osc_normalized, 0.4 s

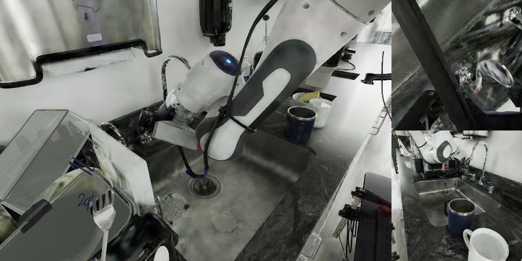R 759 171 89, 71 6 -70, 48 69 54, 60. Camera 310 518 441, 53 -66 -53, -80 -60 -4

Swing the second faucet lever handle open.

[-0.020, -0.036, 0.011, -0.060, -0.002, 0.031, -0.36]
